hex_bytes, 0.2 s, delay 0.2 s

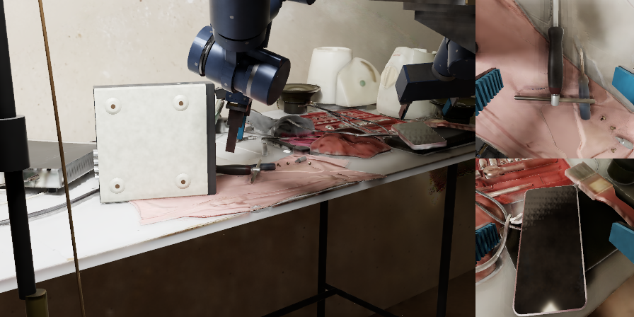R 404 309 1523, -3 67 74, 99 -7 9, 91. L -6 318 1318, -17 98 3, 15 0 99, 92. Camera 394, 0 26 97, 100 0 0

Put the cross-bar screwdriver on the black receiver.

8008008008008008000007F47FD8448008008006FC
